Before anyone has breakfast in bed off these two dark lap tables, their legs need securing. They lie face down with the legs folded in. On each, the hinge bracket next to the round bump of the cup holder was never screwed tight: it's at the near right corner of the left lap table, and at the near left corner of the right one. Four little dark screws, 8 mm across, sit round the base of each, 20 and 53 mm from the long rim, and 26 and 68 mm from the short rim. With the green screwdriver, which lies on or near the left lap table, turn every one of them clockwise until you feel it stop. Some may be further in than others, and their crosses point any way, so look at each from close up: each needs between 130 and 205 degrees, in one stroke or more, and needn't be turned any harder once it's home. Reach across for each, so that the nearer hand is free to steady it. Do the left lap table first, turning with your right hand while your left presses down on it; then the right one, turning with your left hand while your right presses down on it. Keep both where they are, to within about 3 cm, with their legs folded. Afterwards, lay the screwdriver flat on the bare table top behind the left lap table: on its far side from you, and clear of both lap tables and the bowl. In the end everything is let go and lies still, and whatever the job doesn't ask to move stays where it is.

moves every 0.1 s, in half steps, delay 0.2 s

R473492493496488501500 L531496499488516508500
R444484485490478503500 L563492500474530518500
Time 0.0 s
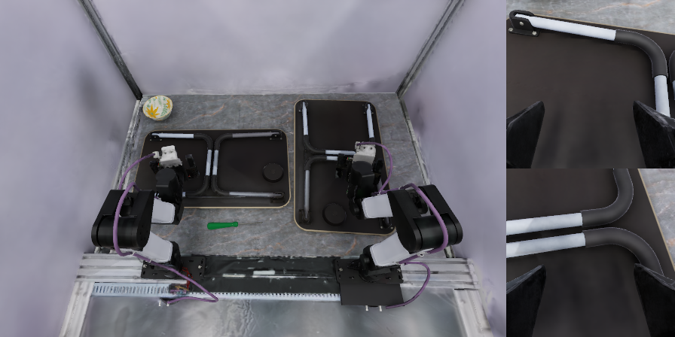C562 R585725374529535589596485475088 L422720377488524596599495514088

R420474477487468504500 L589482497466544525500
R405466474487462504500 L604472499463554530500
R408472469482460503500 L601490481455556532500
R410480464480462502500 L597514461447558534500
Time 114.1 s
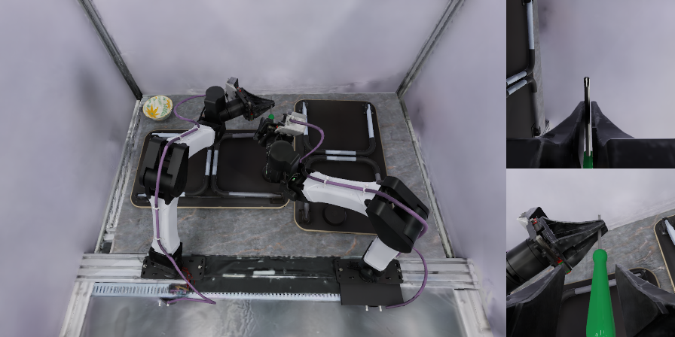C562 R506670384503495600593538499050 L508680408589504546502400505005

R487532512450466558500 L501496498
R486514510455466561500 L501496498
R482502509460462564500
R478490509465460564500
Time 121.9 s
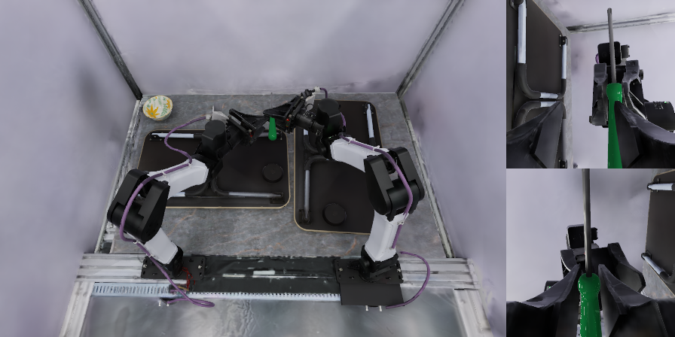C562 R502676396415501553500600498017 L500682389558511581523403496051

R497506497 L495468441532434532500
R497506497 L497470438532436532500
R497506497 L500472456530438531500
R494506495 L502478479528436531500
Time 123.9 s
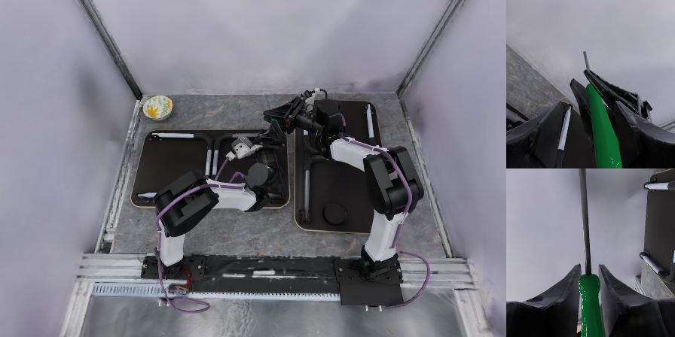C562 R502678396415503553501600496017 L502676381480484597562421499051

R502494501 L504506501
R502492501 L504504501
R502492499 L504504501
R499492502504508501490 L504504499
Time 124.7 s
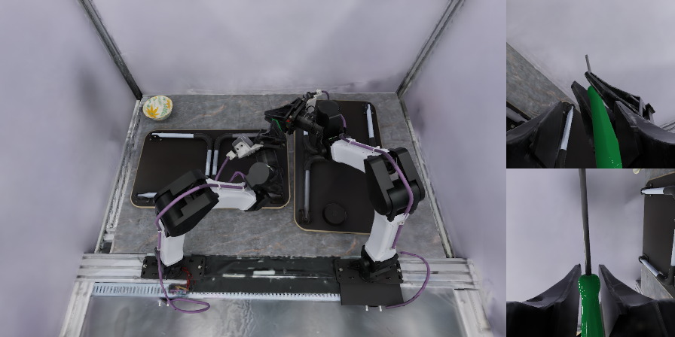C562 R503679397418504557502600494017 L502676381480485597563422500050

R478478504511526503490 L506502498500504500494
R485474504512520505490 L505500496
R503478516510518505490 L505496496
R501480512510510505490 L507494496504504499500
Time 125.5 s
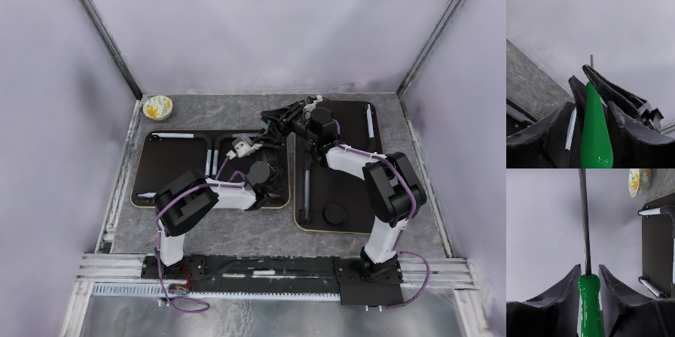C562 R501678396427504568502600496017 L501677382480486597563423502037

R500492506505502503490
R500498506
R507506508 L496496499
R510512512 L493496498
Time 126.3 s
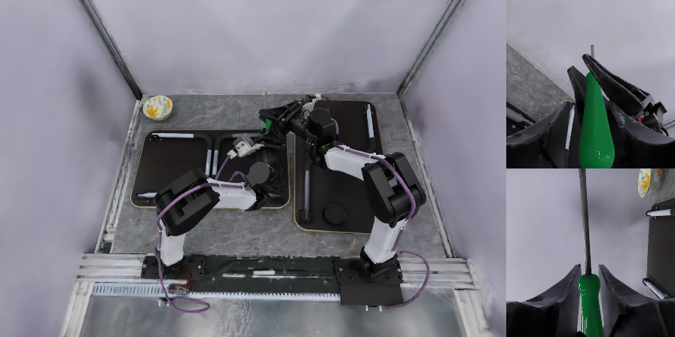C562 R499675396427499568500600501017 L503677382482484597564423499037

R504512507 L493498498
R502512506 L493498498
R502510506 L496498499
R501508504 L496498499
R501506504
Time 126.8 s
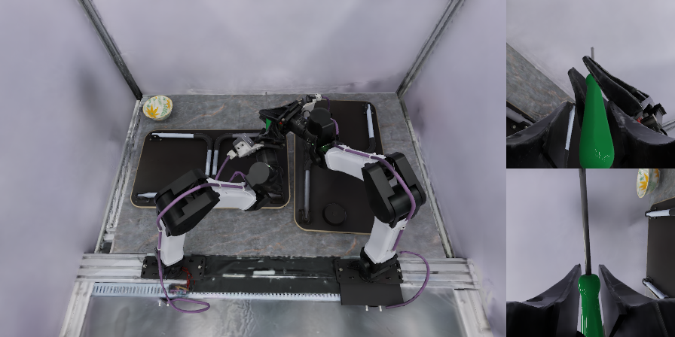C562 R499676396427500568500600500017 L502677382481484597564423500037

hold
hold
hold
hold
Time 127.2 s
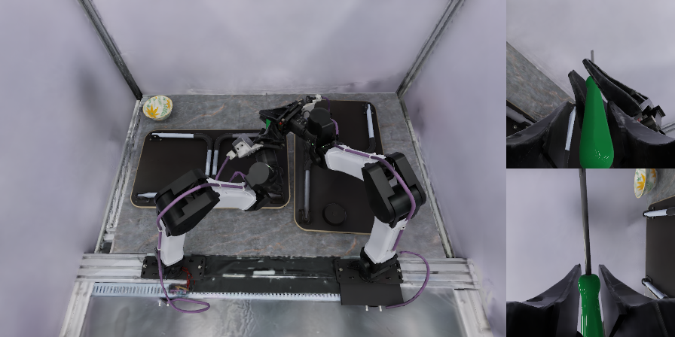C562 R500677396427502569501600499017 L502677382480485597564423501037

R500504506
R501508510
R500510513
R500512515500500500490
R500510513
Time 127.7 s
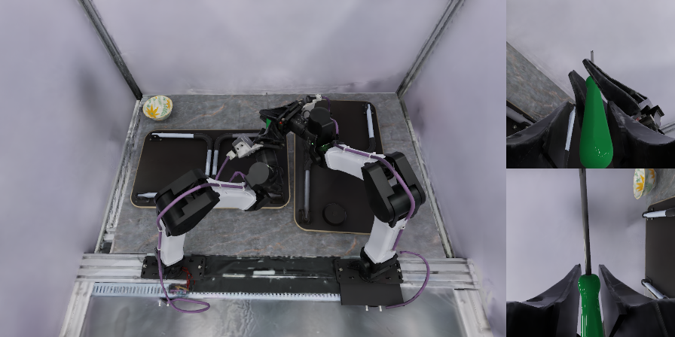C562 R500677397428502569501600498017 L502677382480485597563423501037

R498504509
R497500503
hold
R496496499
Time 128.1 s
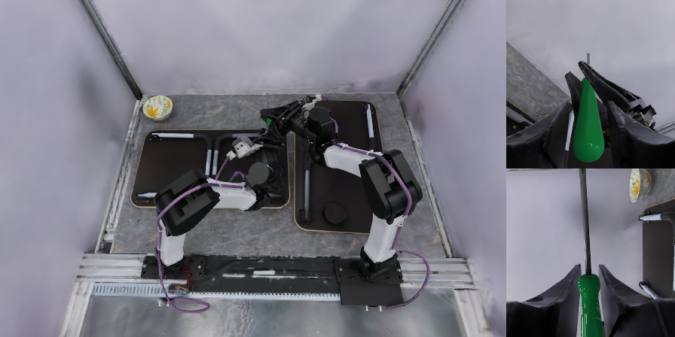C562 R500679399428503570502600497017 L502677382480485597563423501037

R496496499
R496496499
R498496499
R497496497
R497494497
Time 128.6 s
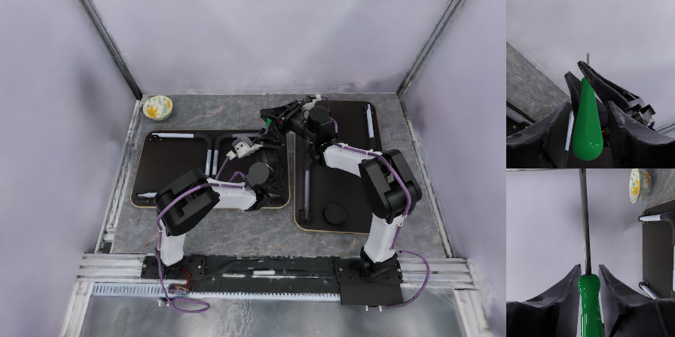C562 R500680399428504570502600497017 L502677382480485597563422501037

R499494498
R499496498
hold
hold
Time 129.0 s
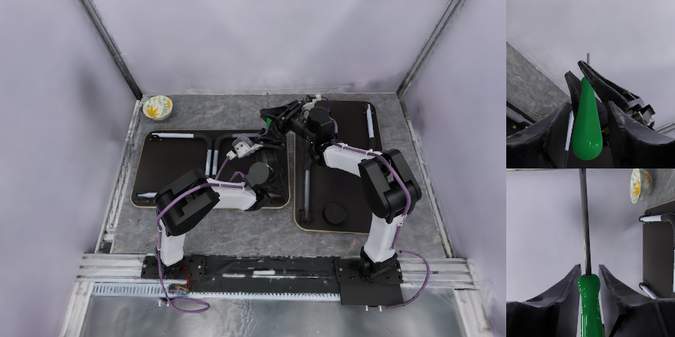C562 R500679400428503570501600498017 L502677382480485597563422501037

hold
hold
hold
hold
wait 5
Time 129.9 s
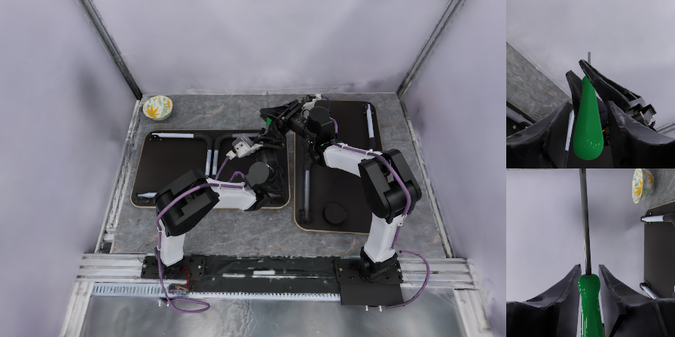C562 R500679399428502569501600499017 L502677382480485597563423501037

L500500500500502500464
L500500500500502500464
L502500499500502500476
L500502500500500500479
L500502500500500500479
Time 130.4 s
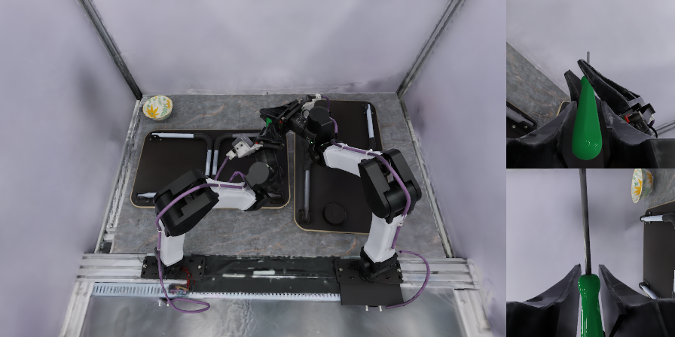C562 R500679399428502569501600499017 L502677382481485597563422500022

L500500500500500500479
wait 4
R500502500498502501529
R500502500498502501529
R500502500498500501527
L501496502
L501494502
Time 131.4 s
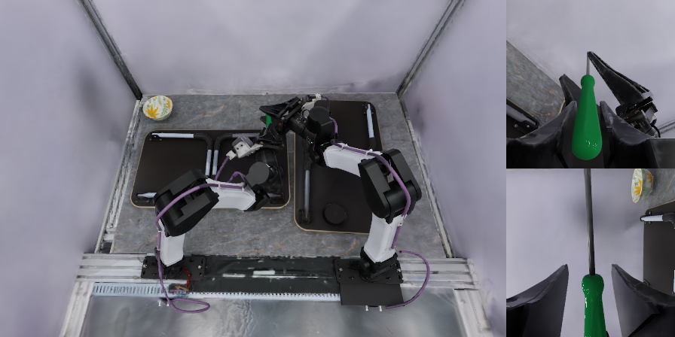C562 R500679399428502569501600499043 L502678382481485597564423501022

L500494500
L502494499
R522502481 L502494499
R546502464 L501494502
R571500452 L501494502
R585478448 L500494500
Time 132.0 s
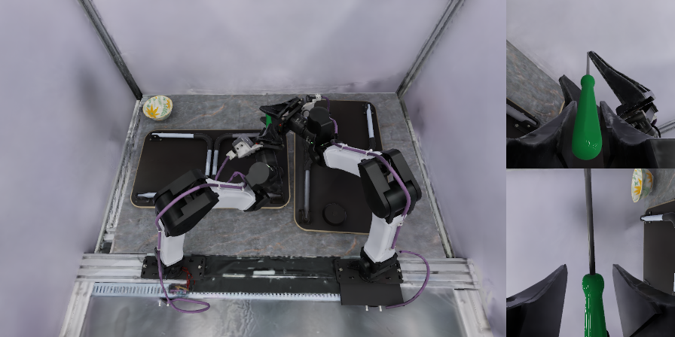C562 R501680399428503569501600497045 L502678382481485597564423501022

R601464460509498502500 L498494501
R611466472509498502500 L498494501
R621478487508498498500 L498494501
R626490497505498494500 L499496502
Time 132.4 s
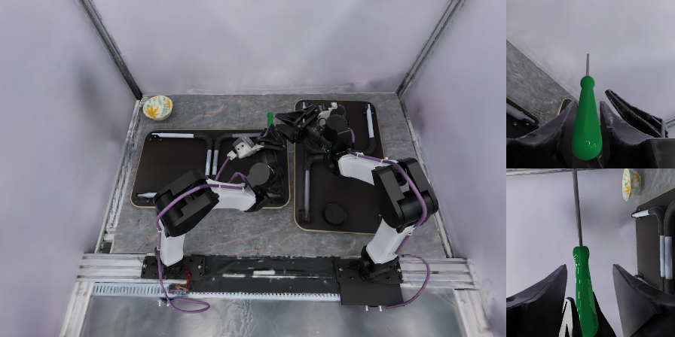C562 R515681393430505571501600495045 L502678381482485597564423500022

R608518512499502475500
R591544526492508459500
R575574528484512438500
R572582533480514425500
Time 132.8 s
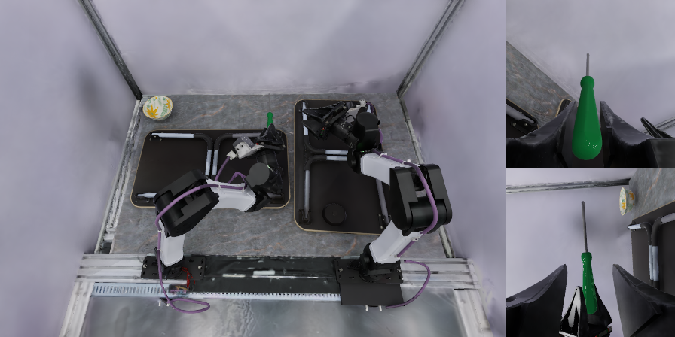C562 R536682397435507575504600494045 L502677381482485597564423500022

R581598520475512416480
R596614507467510410480
R606624484460504407461
R608632464454498405474
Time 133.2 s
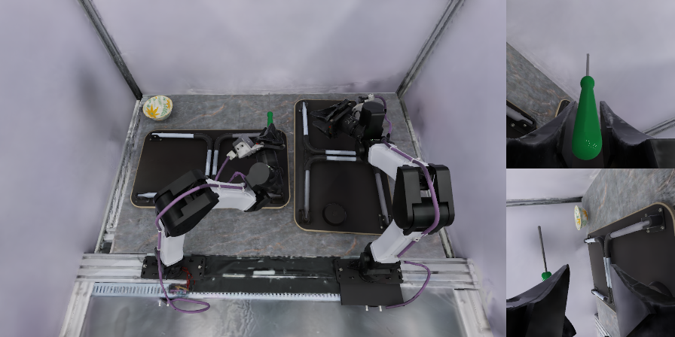C562 R545691402444531577533594486033 L502677381482485597563423500022

R607632439448486407485
R610630420443480411500
R610614399440470415500
R611598386437464420500
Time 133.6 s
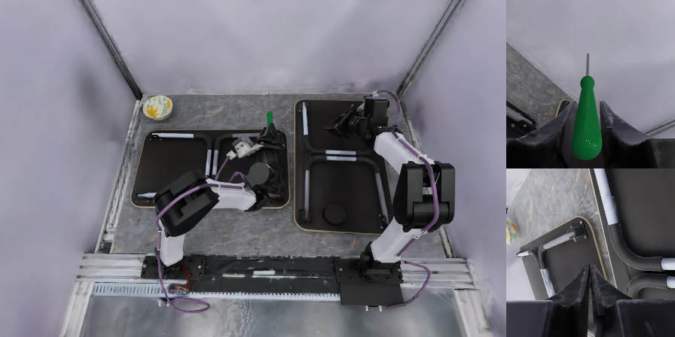C562 R557703401462558572562574474000 L502677381482485597563423500022

R607578375434456425500
R605564367432450432500
R602548358430446437500
R600536352427444442500
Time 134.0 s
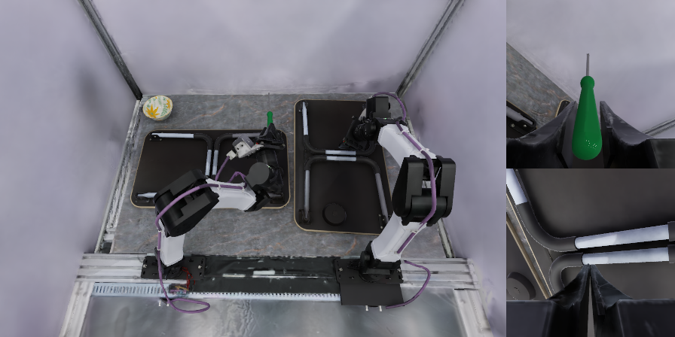C562 R573717389482586548589535471000 L502677381482485597563423500022

R574522383442456459500
R549510417459470472500
R528500446475482484500
R519496465483488490500
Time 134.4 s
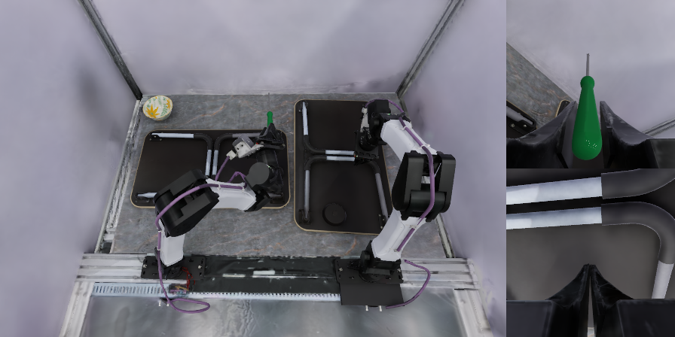C562 R584723374496598522599507485000 L502677381482485597563423500022

R515496473486492494500
R512494476488494495500
R509496481489496497500
R506498484491498498500
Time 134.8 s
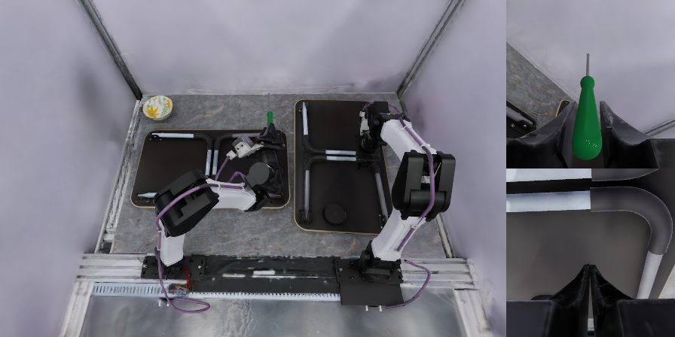C562 R586723371499599517600502490000 L502677381482485597563423500022

R503500489494500500500
R500502494
hold
hold
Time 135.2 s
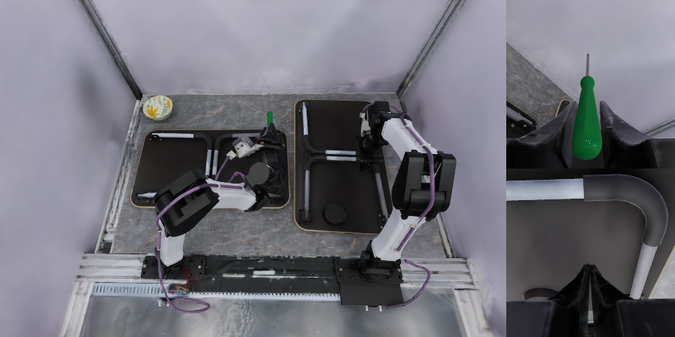C562 R587723369500599513600501492000 L502677381482485597563423500022

hold
R499500504
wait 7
L504520455495510504490
L508538412490520509490
L507554373485530513490
L513552350481536512490
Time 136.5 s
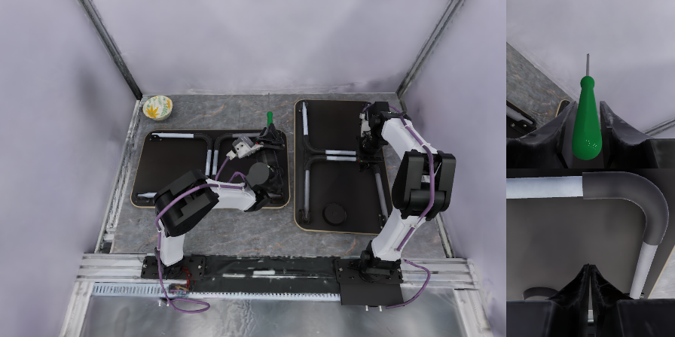C562 R587723369500599512600501492000 L502678380483485597564423500022

L511542351475540507490
L505546355467540510490
L505554361454540513490
L508566362443540519490
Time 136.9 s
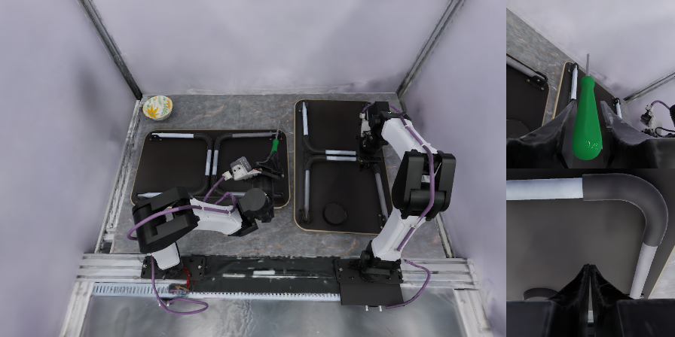C562 R587723369500599512600501492000 L504684361500492600567426494022

L512576378428538525490
L520578382415540531490
L525560395400534529490
L522546404389528528490
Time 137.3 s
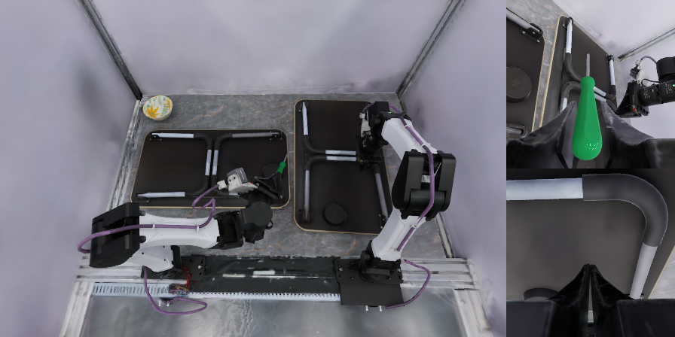C562 R587723369500599512600501492000 L507684341521512597566425495022

L517528424380516531490
L514526442375506536490
R500512500 L509542468376492545490
R500524500 L499556482379484550490
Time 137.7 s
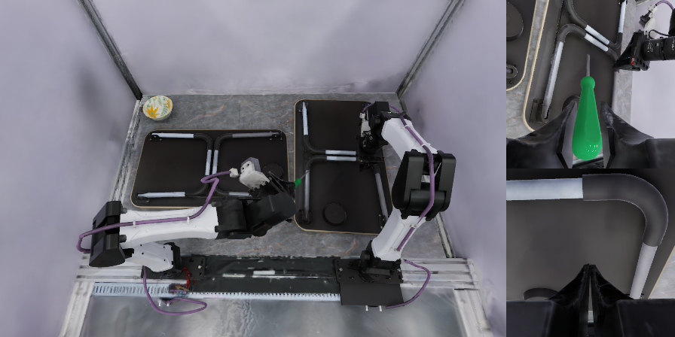C562 R587723369500599512600501492000 L516681333535541584567427508022

R500544500 L492578488389478553490
R498562494 L488586489395474554490
R499556488 L475574478424482545490
R498540486 L463558465450490535490
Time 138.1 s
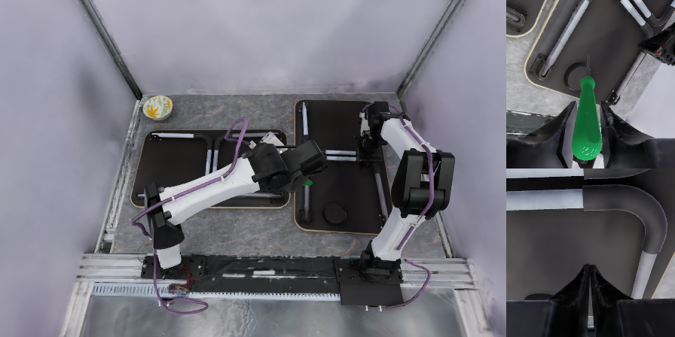C562 R587725371500599514600501492000 L526679337522585548573453550022

R499520490 L448538451470498527490
R499512490 L459510460484500517490
R498510486 L476502474493500510490
R497510482 L482500480496500507490
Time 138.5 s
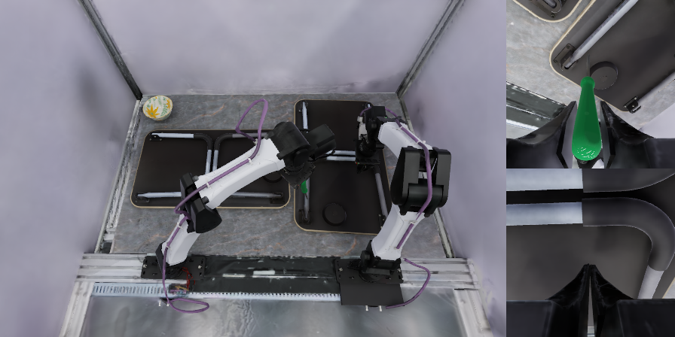C562 R587730371500599514600501491000 L524687337507596526573477565022

R499510482 L485500484497502505490
R499506488 L490498488
R498500494 L492498494
R500496500 L496494499
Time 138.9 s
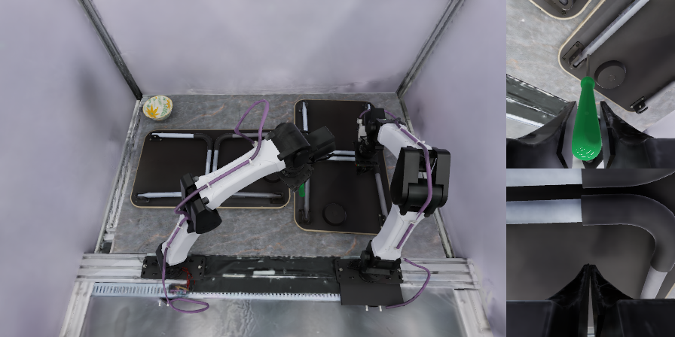C562 R587731369500599512600501491000 L523687335504597524573481565022

R500496500 L498496501
R500496500
R500496500
R501496502
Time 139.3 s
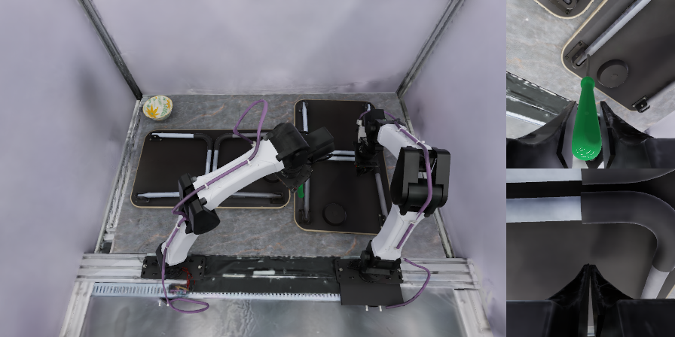C562 R587732369500599512600501491000 L522687334504597524574481565022

R501496502
R501496502
R501496502
R501496502
R501496502
R501496502
R501496502
hold
R501496502
R501496502
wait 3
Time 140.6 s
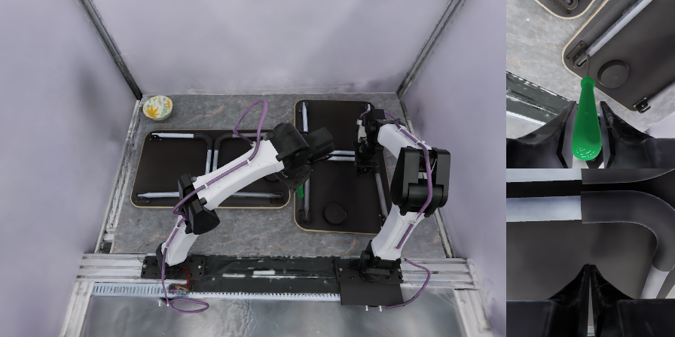C562 R587731369500599512600501491000 L522687334504597524574481565022

hold
R499506498
R499510496498500499500
R499512496
R498516494494500500500
R498522492492500500500
R498522492492500500500
R497528490490500501500
R499534488488500501500
R499534488488500501500
R498538486487500500500
R498540486485500500500
R498538486488500501500
R498542486485500500500
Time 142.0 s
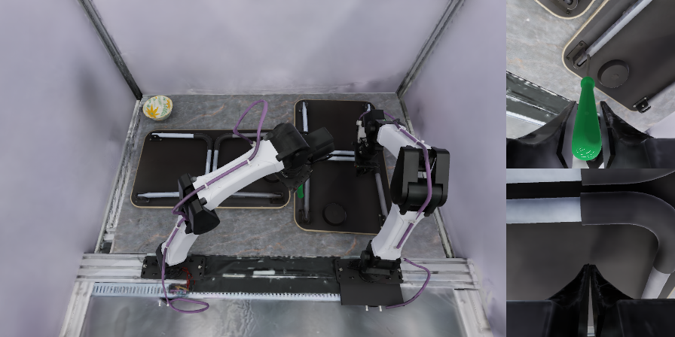C562 R587732368500599511600501491000 L522687334504597524574481565022

R497542484485500500500
R498540486485500500500
R497540484485500500500
R497540484485500500500
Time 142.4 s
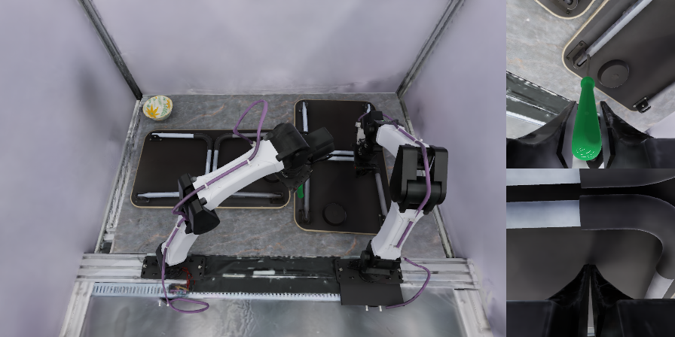C562 R587734368500600508600501491000 L522687334504597524574481565022

R500500500500500500500
hold
R500500500
hold
hold
R500502500
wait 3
R500514500
R500518500
R500518500
R500520500
R500524500
R500526500
R500528500
R500530500
R500532500
R500532500
R500532500
R500532500
R500534500
R500534500
R500534500 L498510499497498505490
R500534500 L494518495496498507490
R500534500 L499526498496498507490
R500534500 L504532499496498507490
R500534500 L504532499496498507490
R500534500 L508538500495498510490
R500534500 L510540499495498510490
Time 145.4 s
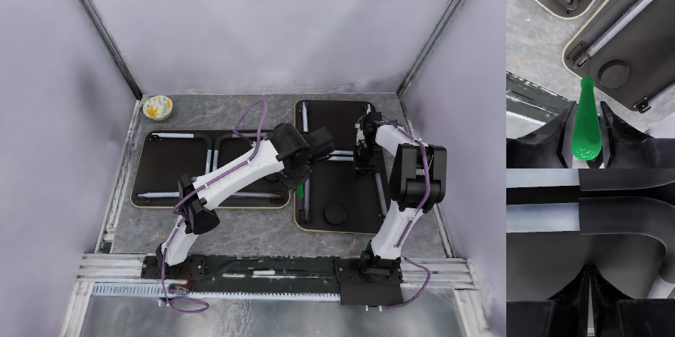C562 R587735367500600507600501491000 L522687334503597523574482565022

R500534500 L513540500495498510490
R500534500 L513532500496498507490
R500534500 L515524500
R500534500 L512518497
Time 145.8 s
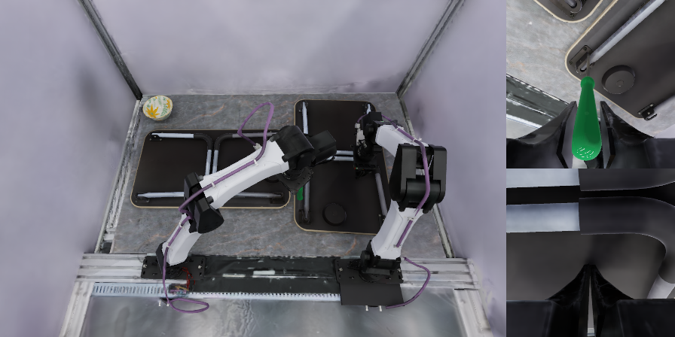C562 R587735367500600507600501491000 L523692335500598522575486565022

R499534498 L510516497
R500534500 L508514498
R500534500 L508512498
R500534500 L508512498
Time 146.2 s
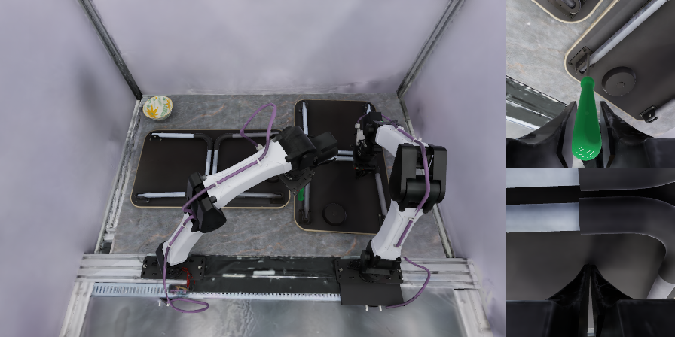C562 R587735367500600507600501491000 L523693335499598521575487565022

R500534500 L508512498
R500534500 L508510498
R500534500 L505506496
R500534500
R500536500
R500536500 L498496501
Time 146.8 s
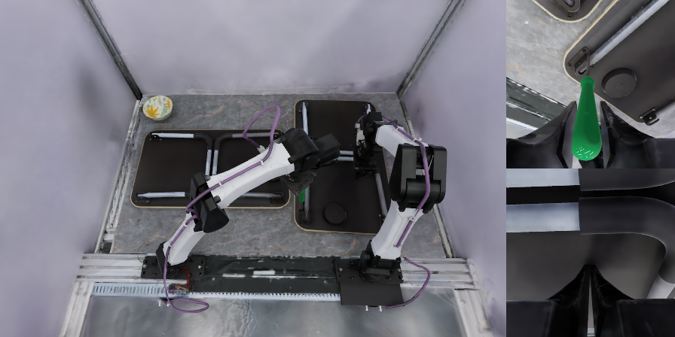C562 R587735367500600508600501491000 L525695335498598521574488566022

R500536500 L496496501
R500536500 L496498501
R500536500 L496498499
R500536500 L496498499
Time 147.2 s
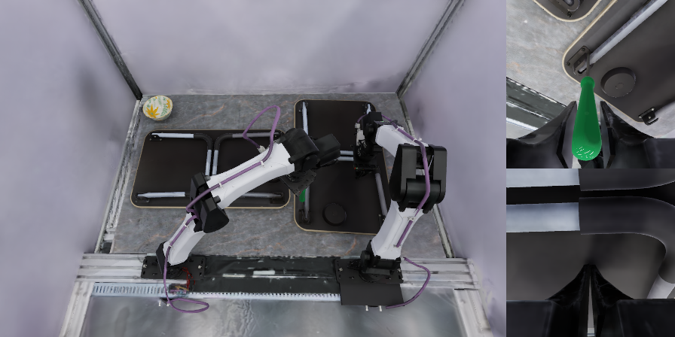C562 R587735367500600508600501491000 L525695335498598521574487566022

R500536500
R500536500 L496498499
R500536500 L496498499
R500536500
R500536500 L496500499
R500536500
R500536500
R500536500
R500536500
R499536498
R500536500
R500536500 L500494500
R500536500 L500494500
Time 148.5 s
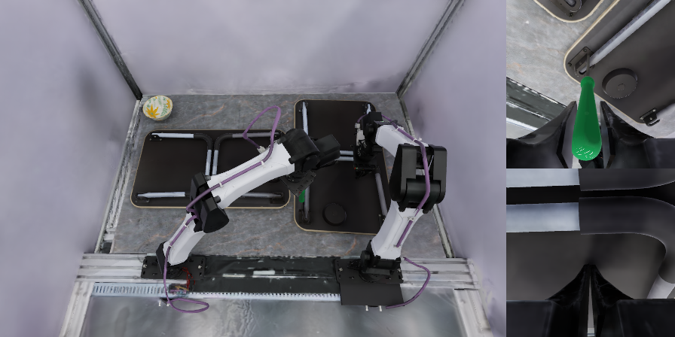C562 R587735367500600508600501491000 L525695334497598520574488566022

R500536500 L500494500
R500536500 L498500501
R500536500 L498506501499500502490
R500536500 L498508501
R500536500 L502506501
R500536500 L502510501
R500536500 L504512501499500502490
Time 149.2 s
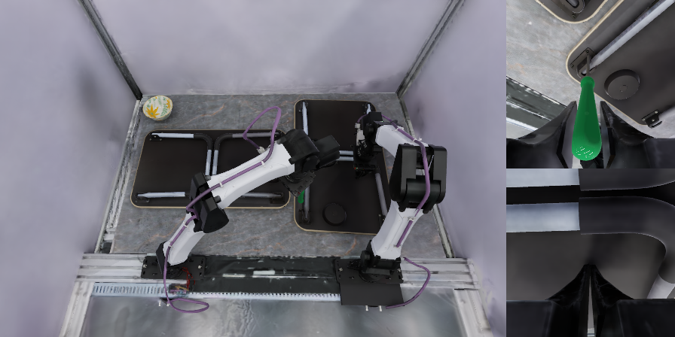C562 R587735367500600508600501491000 L524696334496598520574489566022

R500536500 L504514501
R500536500 L507514502
R500538500 L507516504499500502490
R500538500 L507520504
R500538500 L507522504497500505490
R500538500 L507524504
R500536500 L507528502497500505490
R500536500 L507530502496500507490
R500536500 L507530502496500507490
R500536500 L507530502498500507490
R500536500 L504528501498500507490
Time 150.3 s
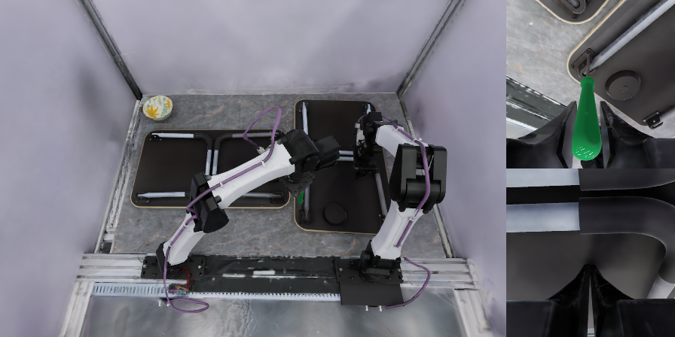C562 R587735367500600508600501491000 L524696334496598520574490566022

R500536500 L504526501497500505490
R500536500 L503524503497500505490
R500538500 L503520503
R500538500 L502512499
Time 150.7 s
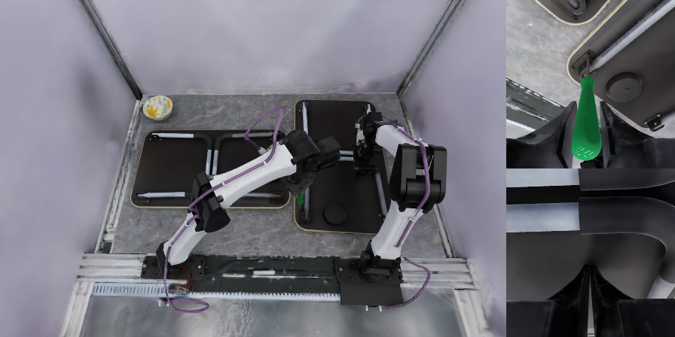C562 R587735367500600508600501491000 L524697334495598519574491566022

R500538500 L500500500500500500490
R500538500
R500536500
R500536500
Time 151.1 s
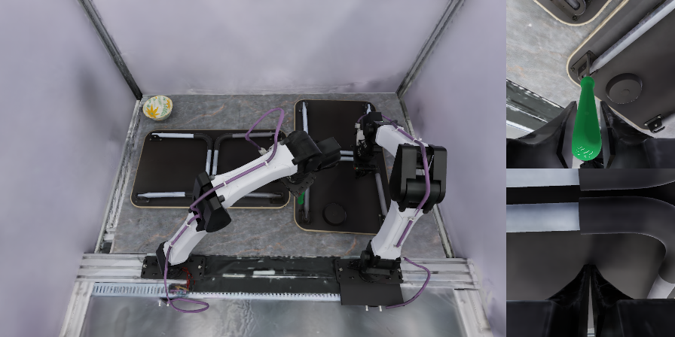C562 R587735367500600508600501491000 L524698334494598519574491566022

R500536500
R500536500 L500502500
R500536500
R500538500
R500538500
R500538500 L502512499500504500490
R500538500 L504514501501508502490
R500538500 L506514500503518503490
R500538500 L509514502504526505490
R500536500 L511514503506540507490
R500536500 L514514504507550508490
R500536500 L516514504507558510490
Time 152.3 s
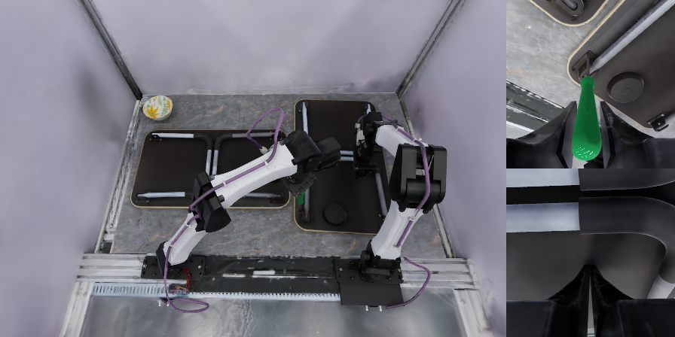C562 R587735367500600508600501491000 L525698334495598520578491562022

R500536500 L518516503507562510490
R500536500 L518516503507564510490
R500536500 L520520503508564512490
R500536500 L515520502505548511490
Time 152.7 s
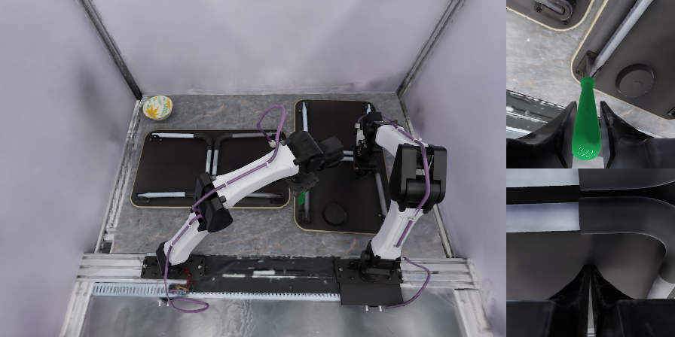C562 R587735367500600508600501491000 L526698335498597523590492542022

R500536500 L513522500505534509490
R500538500 L509524502502520506490
R500538500 L507524502502512506490
R500538500 L500500500500500500490
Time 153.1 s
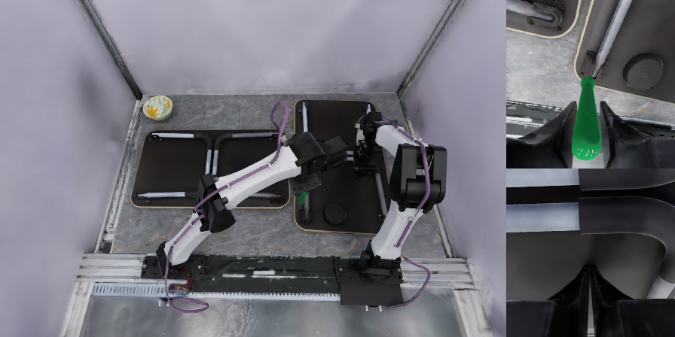C562 R587735367500600508600501491000 L527698335501597525597493523022

R500538500 L500500500500500500490
R499538498
R500536500
R500536500
R500536500
R500536500
R500536500
R500536500
R500536500
R500536500
R500536500
R500536500 L504500501501516502490
R500536500 L509502502501534504490
R500536500 L511504501504548505490
R500536500 L511506501504558505490
